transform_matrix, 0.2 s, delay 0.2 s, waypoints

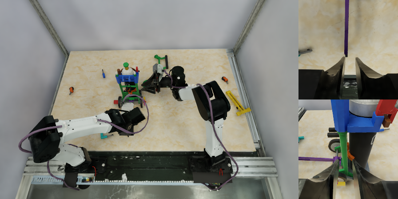R 376 21 142, 2 100 0, 100 -2 -2, 23. L 159 96 55, 40 -1 -92, -1 -100 0, 20. Camera -158 -46 946, 49 4 -87, 1 -100 -4
right matrix: 0.024 1.000 0.018 0.376 -0.001 -0.018 1.000 0.021 1.000 -0.024 0.000 0.142; gripper: 0.023
left matrix: 0.917 -0.012 0.399 0.159 -0.011 -1.000 -0.006 0.096 0.399 0.002 -0.917 0.055; gripper: 0.020

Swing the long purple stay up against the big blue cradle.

right matrix: 0.013 1.000 0.010 0.373 -0.004 -0.010 1.000 0.022 1.000 -0.014 0.003 0.146; gripper: 0.022
left matrix: 0.920 -0.020 0.390 0.153 -0.025 -1.000 0.006 0.102 0.390 -0.015 -0.921 0.050
